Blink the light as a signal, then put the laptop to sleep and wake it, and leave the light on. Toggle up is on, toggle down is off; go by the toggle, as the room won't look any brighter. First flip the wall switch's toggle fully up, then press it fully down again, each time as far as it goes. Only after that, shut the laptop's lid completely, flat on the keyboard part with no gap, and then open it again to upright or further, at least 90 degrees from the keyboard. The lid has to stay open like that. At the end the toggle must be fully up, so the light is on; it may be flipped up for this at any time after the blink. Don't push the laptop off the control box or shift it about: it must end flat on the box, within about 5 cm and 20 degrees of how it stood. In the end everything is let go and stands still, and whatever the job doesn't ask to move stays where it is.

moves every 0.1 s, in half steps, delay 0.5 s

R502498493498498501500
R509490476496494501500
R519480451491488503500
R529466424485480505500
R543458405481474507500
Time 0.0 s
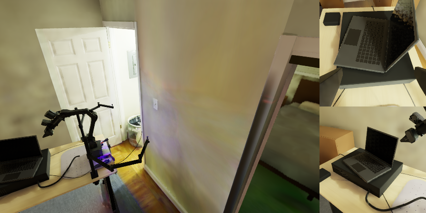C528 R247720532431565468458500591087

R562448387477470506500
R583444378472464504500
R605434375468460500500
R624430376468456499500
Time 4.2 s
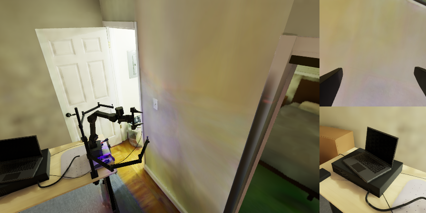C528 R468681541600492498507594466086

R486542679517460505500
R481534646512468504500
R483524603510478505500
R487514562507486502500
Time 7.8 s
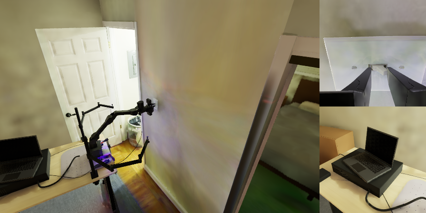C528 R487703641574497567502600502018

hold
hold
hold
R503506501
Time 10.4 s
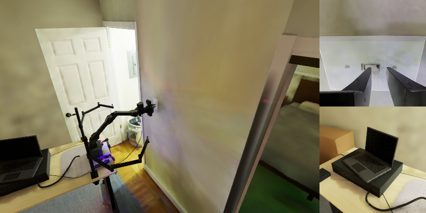C528 R487706641574494567505600503017

R495486498
R497480497
R497474497
R497474499
R500476500
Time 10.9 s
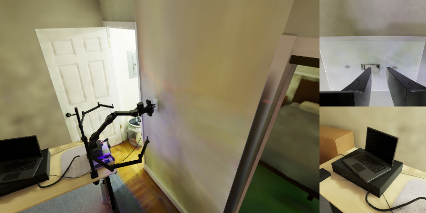C528 R487705641574494567505600503017

R489478493
R481484488
R478486486
R488494489
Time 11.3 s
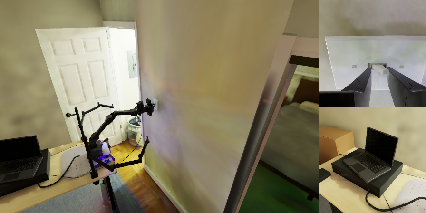C528 R487703641574496567504600503017

R495490491500502500483
R497476491500504500483
R497468486
R495466487501504497500
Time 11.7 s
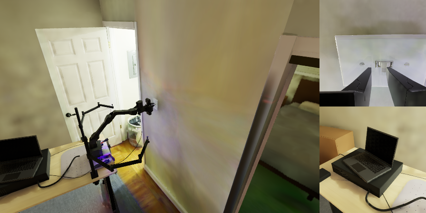C528 R485700640574495567504600503017

R498470488502506499500
R498472488
R498482494
R497494499
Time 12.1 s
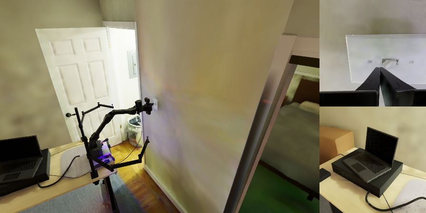C528 R483698638575495566504600503000

hold
hold
R499496498
hold
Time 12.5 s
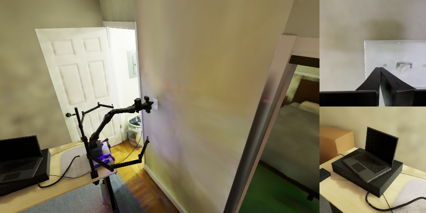C528 R483692636577494563505600503000

hold
hold
hold
R500496489497504499500
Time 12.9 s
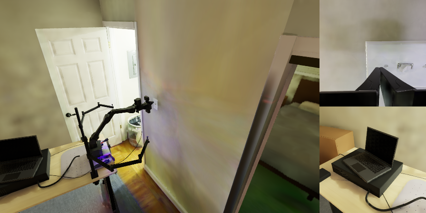C528 R483692635577494563505600503000

R509490459497510497500
R514484417492516496500
R517474367489526493500
R512466328485536493500
R501460296480542492500
R482458271478548493500
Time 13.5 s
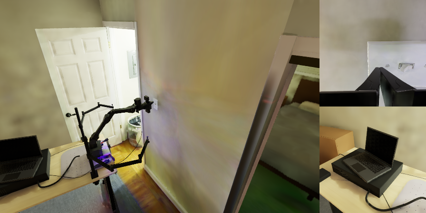C528 R483691634578494562505600502000

R460458251475554496500
R434456241473558497500
R404458241470560500500
R372460248469562502500
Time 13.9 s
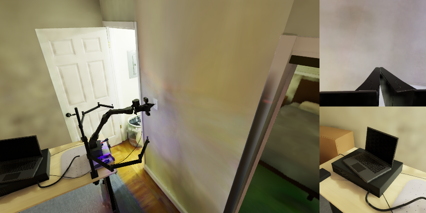C528 R486685605588495546510599492000

R345466266468566507500
R323470288469566509500
R307476315470564512500
R298480346474562516500
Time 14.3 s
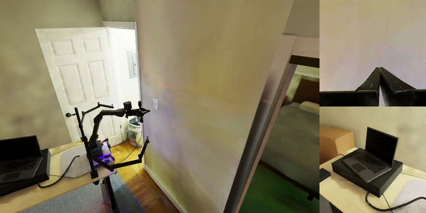C528 R476675554599497511506596472000

R294488377477562519500
R298492407477558521500
R308496435482554521500
R326502457486550520500
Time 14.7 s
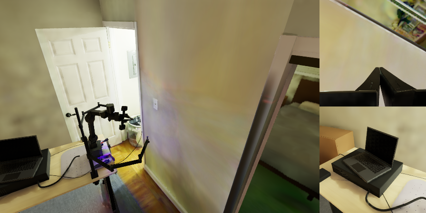C528 R443668508594499467485587453000

R348504477488544519500
R371504490489538518500
R399506497494530515500
R429504502497522510500
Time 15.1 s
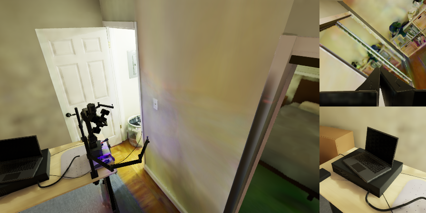C528 R407664486576501435458577451000

R458504502498512505500
R485504501
R497504499
hold
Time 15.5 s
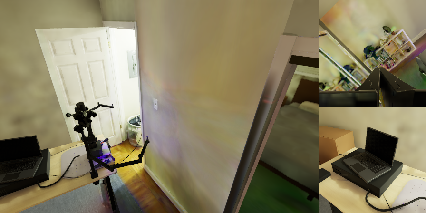C528 R374664480553502415435565461000

hold
hold
R497504497501502502500
R483510487501506504500
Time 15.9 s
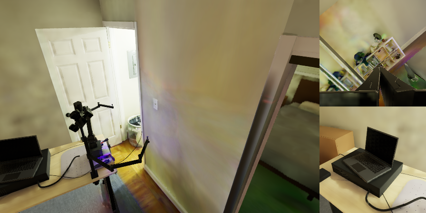C528 R364664480543503410428562467000

R462516475505512507500
R441524463508520510500
R419530456509526514500
R399536453510532516500
R375544452512536517500
R357550459515540518500
R339554469519542519500
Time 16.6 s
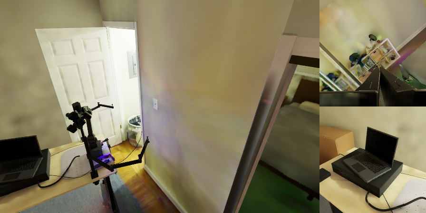C528 R359667477538506408425560473000

R325558483523546517500
R310562502525548517500
R302564522527548516500
R299568544530548513500
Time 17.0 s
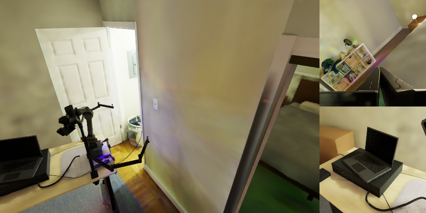C528 R337674468515516402415552496000

R304568568530548508500
R309566592532546506500
R318568610532544501500
R335564627532544500500
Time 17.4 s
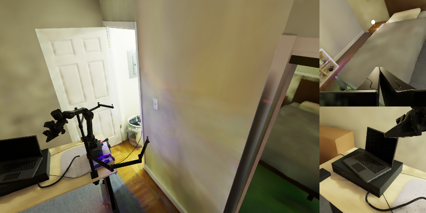C528 R300687466482531407413540531000

R354562640528542496500
R374560650528538495500
R394556651525536491500
R416552648522532490500
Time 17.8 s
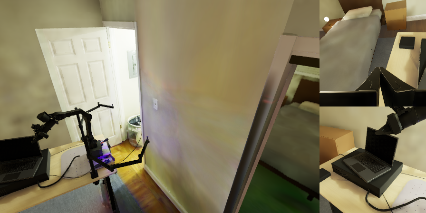C528 R265699479455546424425527561000

R434544639518530492500
R449540628516526490500
R464536610513520489500
R476528589510516492500
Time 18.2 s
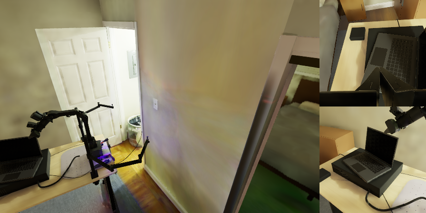C528 R232713511436562454449511586000

R484520565507512495500
R492512537505506496500
R496506514
hold
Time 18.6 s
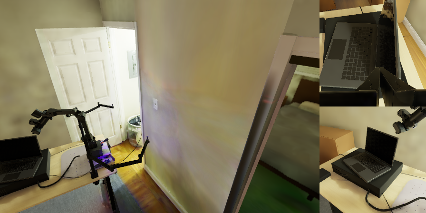C528 R220722539434571475468503595000

hold
hold
hold
R494510500
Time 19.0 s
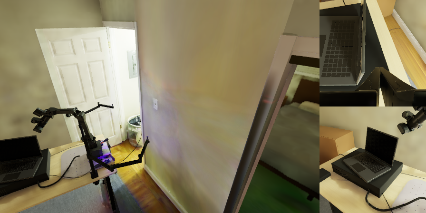C528 R218725550435574482475501597000

R487520498
R484526497
R485526494
R489522498
R487520498
R486524496
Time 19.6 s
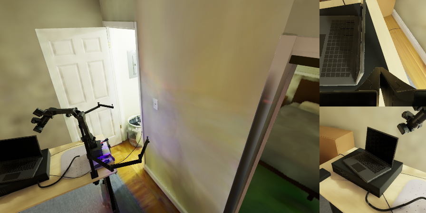C528 R217726550435574483474500597000

R484526497
R484526497
R487522498
R497512486
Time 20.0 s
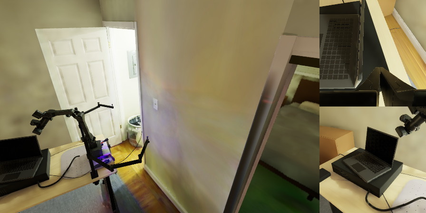C528 R214731549436575483474500597000

R507504477
R508498470
R509498471
R508496470
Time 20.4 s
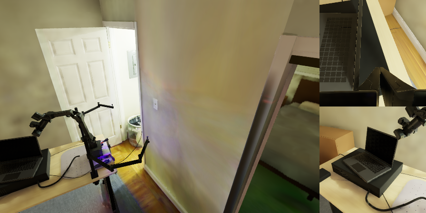C528 R211736549436575483474500597000

R510498467
R508498470498500501500
R506500481
R507500478
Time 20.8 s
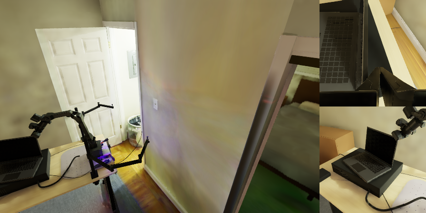C528 R211737545436575484475499597000

R508500474
R510502467
R510502469
R510500469
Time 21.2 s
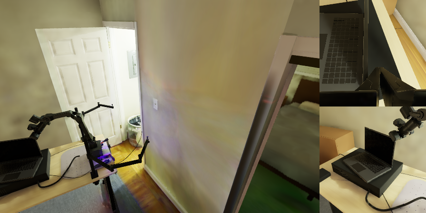C528 R213736540435574484475499597000

R508500470
R508500470
R505500479
R505500479
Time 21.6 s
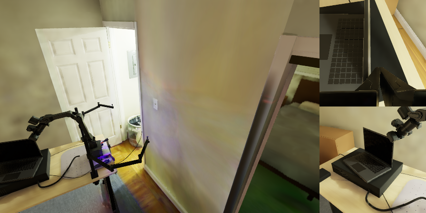C528 R214736535435574484475499597000

R508504474498498501500
R510504467
R508506470
R509506471498500501500
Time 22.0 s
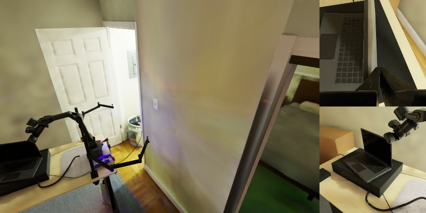C528 R216736529435574484475499597000

R508506470
R508504470
R508502480
R506506481499500503500
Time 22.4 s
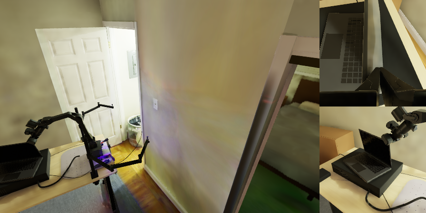C528 R217737524435574483474499597000

R507508477
R510512469499498503500
R508512470497500503500
R509512471
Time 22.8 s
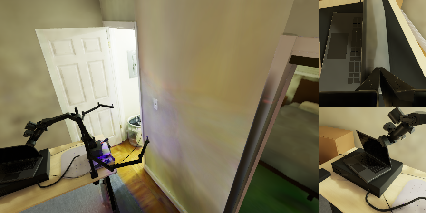C528 R218738519435574483474500597000

R507510472499500503500
R509512471
R508510480499498503500
R505510483
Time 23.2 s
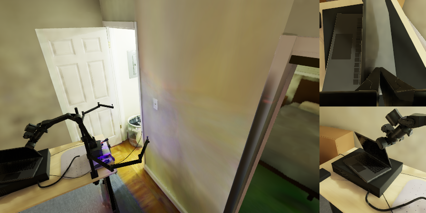C528 R220739514433572482474500597000

R505514479499500503500
R508518474
R508520474499500503500
R508518474
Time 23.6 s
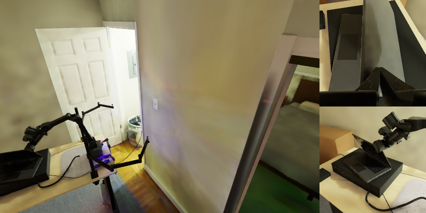C528 R221741509432571482474500597000

R508518474499500504500
R508518474
R505512483
R506512485499500503500
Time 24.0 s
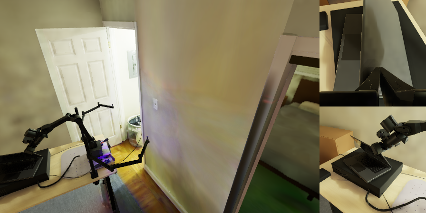C528 R222744505430569481474501597000

R507518483
R507522478499498503500
R505522479
R507524478499500503500
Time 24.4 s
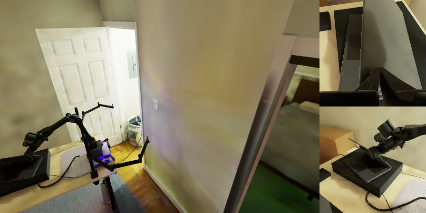C528 R223747500429567481475500597000

R507524478
R507522477499498503500
R506514485
R504516488499498503500
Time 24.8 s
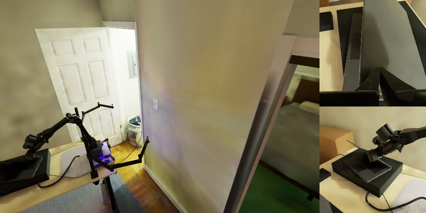C528 R224750497427566480474500597000

R504522486499498503500
R505528483499496504500
R505526483499494504500
R506528485
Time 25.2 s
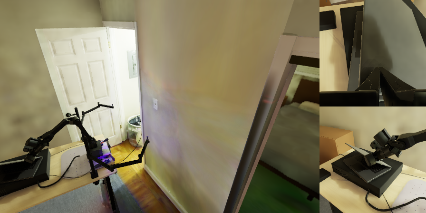C528 R225754493426564479474501596000

R507528483499496503500
R507526483499494503500
R505518490
R503516490
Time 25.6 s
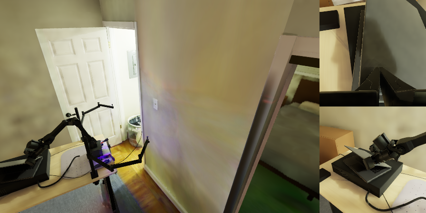C528 R226758490425562477472501596000

R503526490499498503500
R504532488499496503500
R504530488499496504500
R505528490499496503500
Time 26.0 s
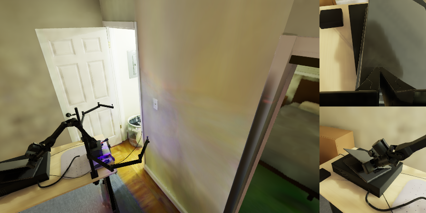C528 R227763487425560475469501595000

R505530490501496502500
R502530489499496503500
R504520492
R504522494
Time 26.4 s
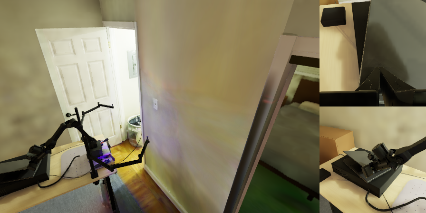C528 R227768485424559472467502594000

R502524495501498502500
R502532495499498504500
R502530495
R502526495501498502500
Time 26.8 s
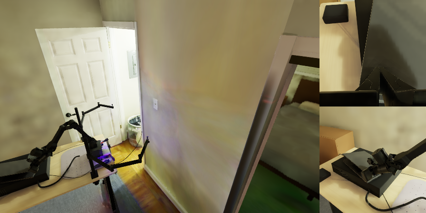C528 R228773483423557470465501594000

R502524495501496502500
R503522497
R503520497
R503518497498498501500
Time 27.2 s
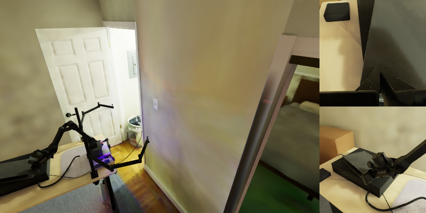C528 R228778482423555469464501593000

R503514497
R501512497
R500512500
R502512499
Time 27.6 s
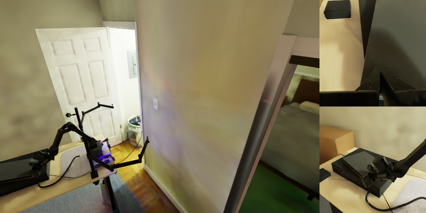C528 R228782482422554468462501593000

R504512501
R504512501
R503512501
R504512501
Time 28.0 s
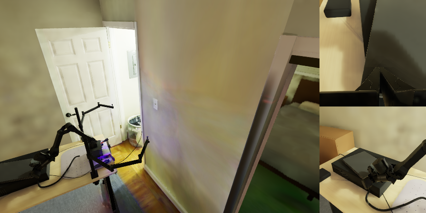C528 R228784481422553467462501593000

R507498502
R510486503
R511482502
R505488502
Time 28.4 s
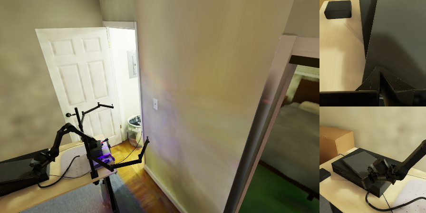C528 R228784481421552467462502593000

R502494499
hold
hold
hold
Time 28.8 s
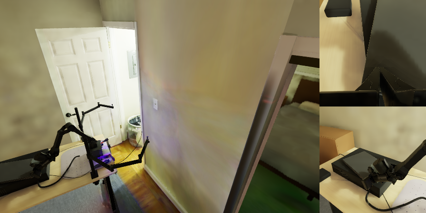C528 R229784481422554467462501592000

R507500502499498504500
R525502504498494507500
R548500509494490513500
R564498514491486518500
R570494520491486518500
R563494523493488515500
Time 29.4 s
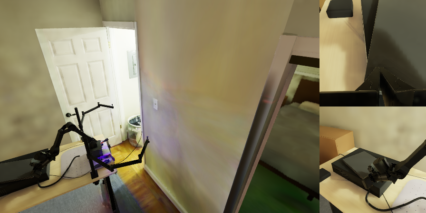C528 R230782482422553467461501592000

R541492515495492510500
R517496507498496505500
R503498501
hold
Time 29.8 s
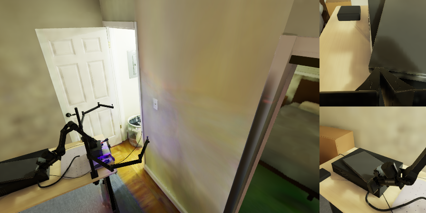C528 R240782484420544459455501589000

hold
hold
hold
R492508496
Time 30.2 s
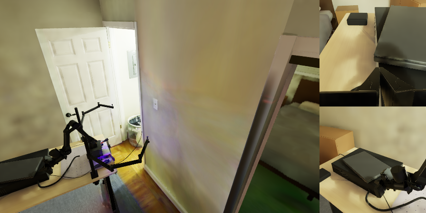C528 R247781486420538454450501587000

R485518494502502499500
R478520493
R478518493501504502500
R483514493
R483514493
R480516492500502500500
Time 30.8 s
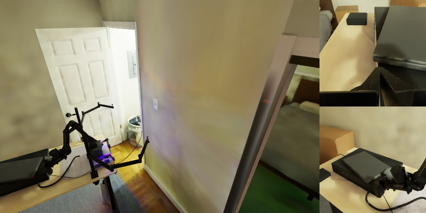C528 R246782486420538454451501587000

R478520493
R478518493500504500500
R483516495
R486506496
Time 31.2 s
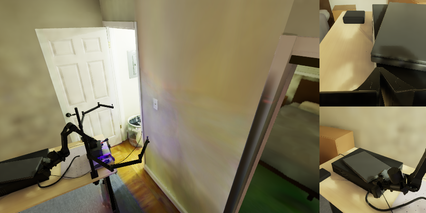C528 R242786485419538456452500588000

R489500498
R490502497
R490502497
R493498498
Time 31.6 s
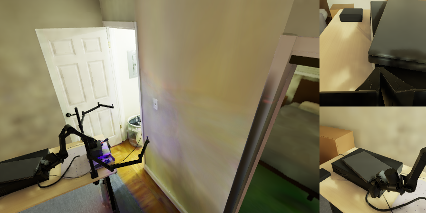C528 R238789483418538457453500588000

R493494498
R491492499
R493488498
R493488498
